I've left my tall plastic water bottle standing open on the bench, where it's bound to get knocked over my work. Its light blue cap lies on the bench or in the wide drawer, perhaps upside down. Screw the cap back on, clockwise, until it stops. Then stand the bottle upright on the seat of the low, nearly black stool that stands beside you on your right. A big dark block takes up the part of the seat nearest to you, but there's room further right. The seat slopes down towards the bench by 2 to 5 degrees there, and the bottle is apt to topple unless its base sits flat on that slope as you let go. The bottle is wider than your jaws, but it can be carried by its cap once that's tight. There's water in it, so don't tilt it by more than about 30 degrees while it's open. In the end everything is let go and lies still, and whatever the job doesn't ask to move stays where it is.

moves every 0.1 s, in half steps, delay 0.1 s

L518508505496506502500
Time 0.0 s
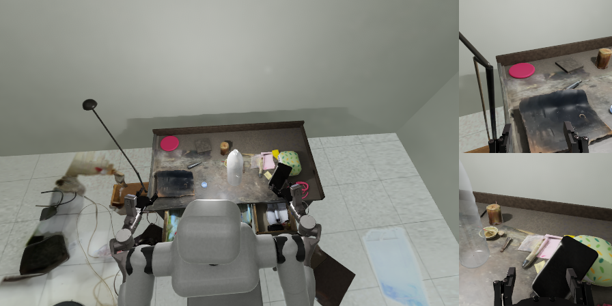C557 R560778380470528591595501531070e556756242 L391776373519527594598503479070e406754233

L537514510492510504500
L567524520484520507500
L590532525480526509500
L602532530478530509500
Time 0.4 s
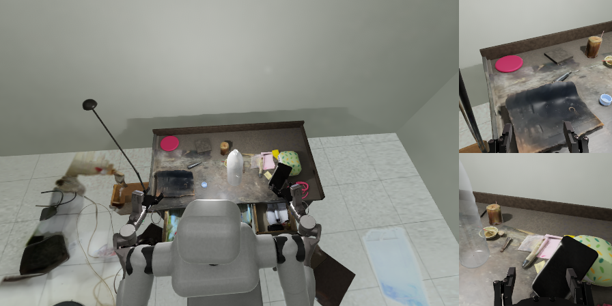C557 R560778380470528591595501531070e556756242 L400781375527536589595504470070e401755237

L604532530478532509500
L604530532479534511500
L602534530479532511500
L602534532479532511500
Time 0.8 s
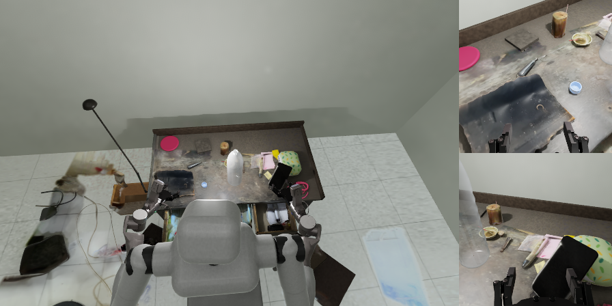C557 R560778380470528591595501531070e556756242 L421790381541553574586504449070e390758250

L602536532479532511500
L594538539481532513500
L591544543481530513500
L571544546485526513500
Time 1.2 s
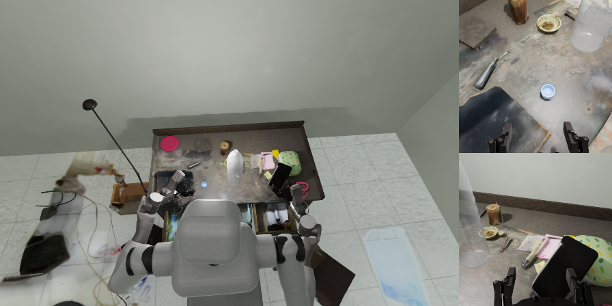C557 R560778380470528591595501531070e556756242 L441799386551568553572501431070e384762273

L555542545489522513500
L534534536493516510500
L526524527494512506500
L513512515496506504500
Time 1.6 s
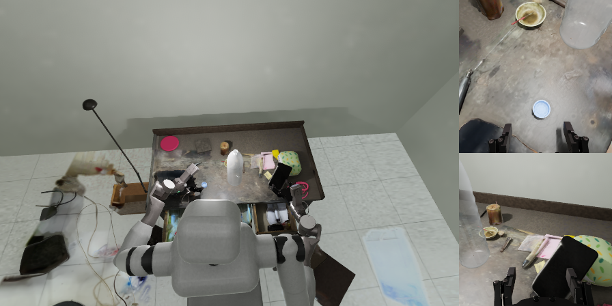C557 R560778380470528591595501531070e556756242 L450807394552576540562500421070e385762291

L506502508
hold
hold
hold
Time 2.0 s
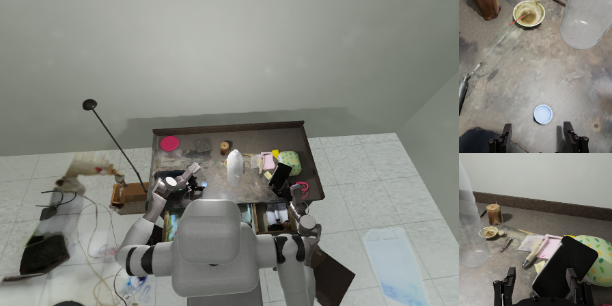C557 R560778380470528591595501531070e556756242 L451808395551577539560500420070e385762295

L508510500
L514518501
L522528501500500500489
L524534503500500500489
L520530501500500498490
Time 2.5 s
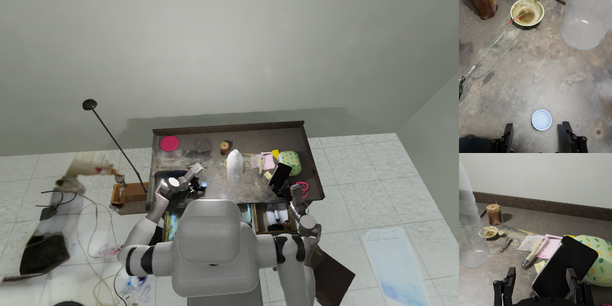C557 R560778380470528591595501531070e556756242 L455812396551577539560500420064e388763295

L512524501500500500495
L506518502500500500495
L506516502
L504512504
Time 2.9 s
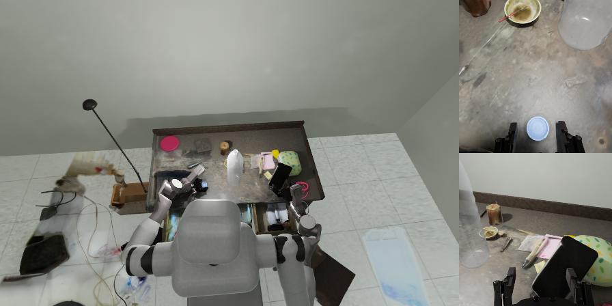C557 R560778380470528591595501531070e556756242 L457816396551576539560500420055e390764296

L504508502
hold
hold
L500500502500500500460
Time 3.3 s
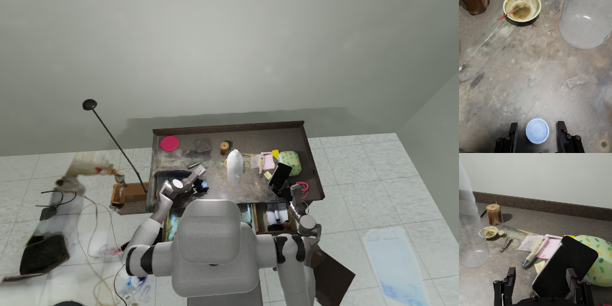C557 R560778380470528591595501531070e556756242 L457818396552577539560500420055e391765296

L500500502500500500460
L500500500500500500473
L500500500500500500486
L500500500500500500486
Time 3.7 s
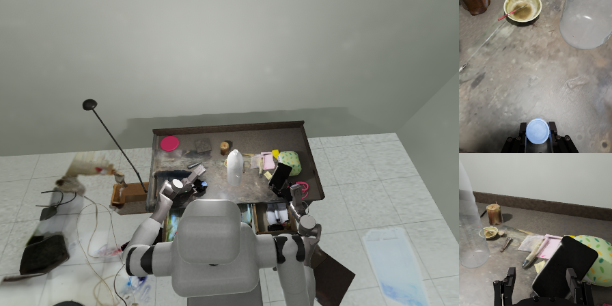C557 R560778380470528591595501531070e557756242 L457818397551577539560500420030e391765296

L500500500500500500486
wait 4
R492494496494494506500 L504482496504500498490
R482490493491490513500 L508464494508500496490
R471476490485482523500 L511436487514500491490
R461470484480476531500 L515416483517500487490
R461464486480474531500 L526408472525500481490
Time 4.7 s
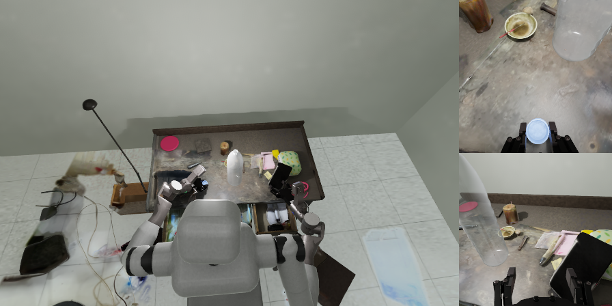C557 R554776378457532585590518539070e561755244 L460808395555571544560503420030e390765291

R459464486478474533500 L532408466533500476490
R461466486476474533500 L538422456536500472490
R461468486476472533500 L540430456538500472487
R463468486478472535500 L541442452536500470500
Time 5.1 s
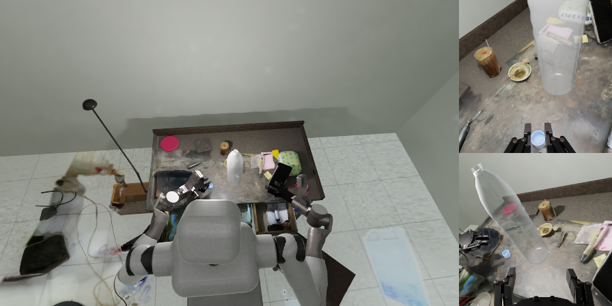C557 R545769374433531568572548550070e570755250 L467789389566546559561513422016e390766276

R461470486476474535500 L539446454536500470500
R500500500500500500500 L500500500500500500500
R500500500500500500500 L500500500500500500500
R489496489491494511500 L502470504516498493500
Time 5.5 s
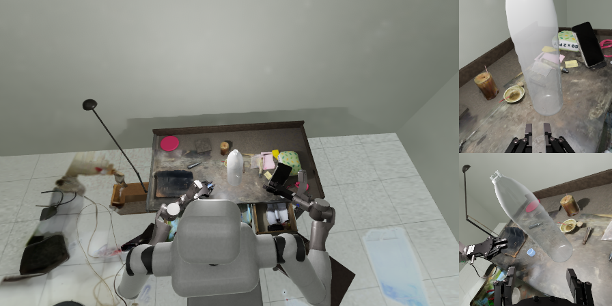C557 R541766372423526558560561552070e575756256 L472782385571529565562518424015e393766266

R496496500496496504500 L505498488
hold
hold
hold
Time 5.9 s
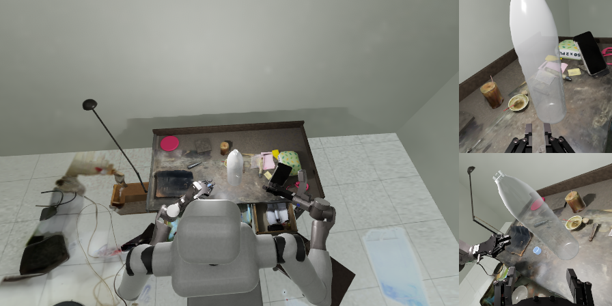C557 R540765372421526555557565551070e576756256 L473780384571524566563519425015e393766265

hold
L494512502494500504540
L490522505488500509540
L482536509479500515540
L477548513471500520525
